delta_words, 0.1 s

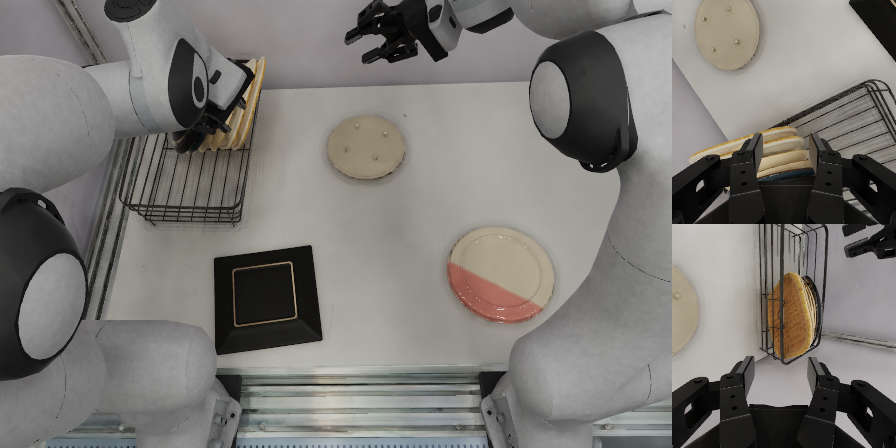R 21 695 770, -82 57 5, -57 -82 3, 48. L -217 707 623, 13 95 28, -53 31 -79, 42. Camera 973, -3 87 48, 100 4 0

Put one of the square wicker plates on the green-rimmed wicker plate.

R left 86 down 12 away 20 cw 1 tipleft 1 open 1 L left 57 up 39 near 31 tipaway 4 ccw 18 tipright 5 close 1
